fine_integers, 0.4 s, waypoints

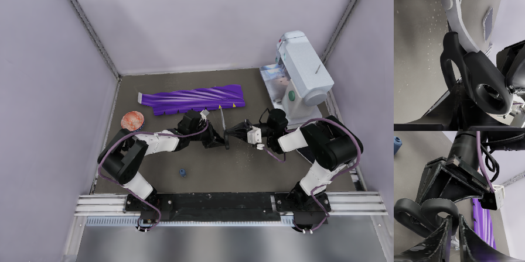R 248 -32 152, -13 99 -1, 70 10 71, 10. L 232 -12 103, 24 -82 -53, 10 -52 85, 0. Camera -179 17 932, 49 9 -87, 2 -100 -10
24838,-3152,15187,-5937,-17774,-16691,1033,23208,-1245,10348,21191,2513,1942,0

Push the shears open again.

25004,-3228,15196,-5862,-17778,-16695,0,24368,-1668,7613,21002,2856,2387,0
